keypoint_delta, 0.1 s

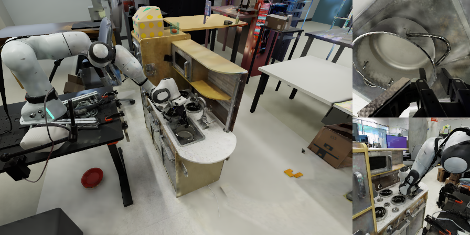R 66 795 895, 37 89 -28, 21 21 95, 28. Camera 786, 0 63 78, 100 1 0

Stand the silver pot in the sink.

R499496499
